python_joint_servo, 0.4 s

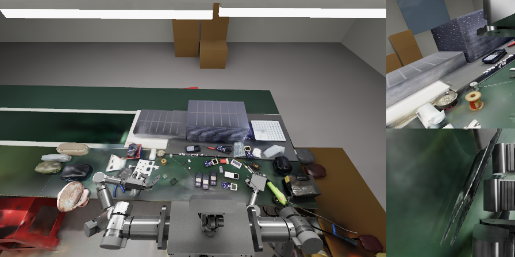R joints -128 93 -133 123 64 60 71, 362 -410 -1, 19 -13 -97, -54 81 -22, 5, tips -60 -82 121, -61 -98 122, -33 -102 108, -6 -90 64. L joints -81 -47 -129 91 -113 -125 -10, 362 426 119, 94 0 -35, 0 -100 1, 129, tips -62 47 147, -95 192 126, -74 219 119, -11 105 32. Camera -84 59 1220, 62 1 -78, 1 -100 -1
right.servo_j([-2.240, 1.617, -2.317, 2.146, 1.110, 1.042, 1.242])
right.gripper.move(0.005)
right.move_thumb(-0.060, -0.082, 0.121)
right.move_index(-0.061, -0.098, 0.122)
right.move_middle(-0.033, -0.102, 0.108)
right.move_ring(-0.006, -0.090, 0.064)
left.servo_j([-1.411, -0.823, -2.255, 1.582, -1.973, -2.180, -0.177])
left.gripper.move(0.129)
left.move_thumb(-0.062, 0.047, 0.147)
left.move_index(-0.095, 0.192, 0.126)
left.move_middle(-0.074, 0.219, 0.119)
left.move_ring(-0.011, 0.105, 0.032)

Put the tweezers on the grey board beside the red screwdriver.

right.servo_j([-2.275, 1.659, -2.451, 2.315, 1.117, 1.018, 1.110])
right.gripper.move(0.030)
right.move_thumb(-0.059, -0.072, 0.131)
right.move_index(-0.065, -0.106, 0.130)
right.move_middle(-0.039, -0.120, 0.126)
